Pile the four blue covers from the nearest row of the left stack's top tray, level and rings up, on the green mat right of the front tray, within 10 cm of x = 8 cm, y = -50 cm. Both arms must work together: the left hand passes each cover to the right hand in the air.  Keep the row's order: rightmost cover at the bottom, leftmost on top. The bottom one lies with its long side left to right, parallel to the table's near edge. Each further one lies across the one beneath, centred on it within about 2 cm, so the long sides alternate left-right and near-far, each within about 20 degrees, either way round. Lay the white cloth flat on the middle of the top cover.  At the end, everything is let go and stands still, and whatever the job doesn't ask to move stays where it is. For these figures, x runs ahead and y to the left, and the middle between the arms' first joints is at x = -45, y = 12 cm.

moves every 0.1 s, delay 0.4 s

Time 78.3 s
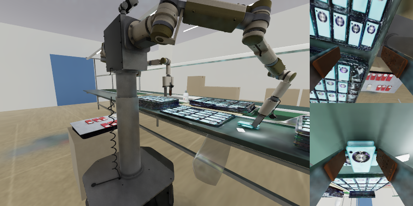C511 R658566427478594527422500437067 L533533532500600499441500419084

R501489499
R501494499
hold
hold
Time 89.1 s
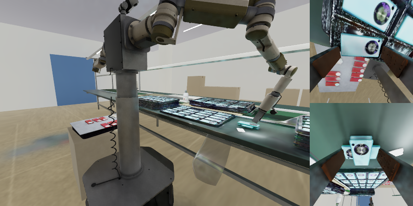C511 R658560427478594527422500437067 L435545630515599494588484454084

L497501504
L498501504
L498502504
L499501502
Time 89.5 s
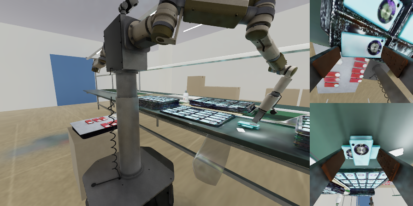C511 R658560427478594527422500437067 L434547630515599494588484455084

L499494501
L499488501
L500489502
L500495501
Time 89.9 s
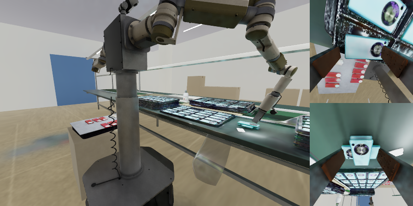C511 R658560427478594527422500437067 L434547631515599494588484455084

hold
hold
hold
L503497502500508499480
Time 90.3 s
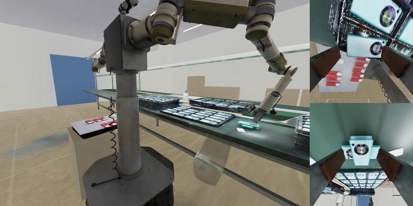C511 R658560427478594527422500437067 L433544632515599494588484455085

L505494504500516499480
L503496503500509500493
L502499501
hold
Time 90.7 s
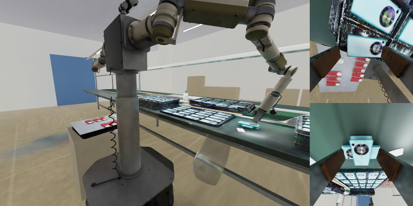C511 R658560427478594527422500437067 L433543632515599493585483450072

hold
hold
L500500500500504500500
L500501500501509501500
